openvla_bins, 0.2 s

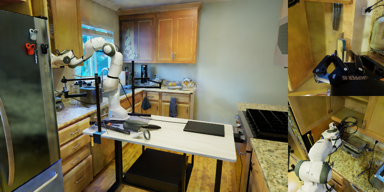R -967 -313 1806, -87 1 50, 9 98 15, 50. Camera 578, 0 -98 -20

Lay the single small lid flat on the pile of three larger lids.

128 128 128 128 128 128 151
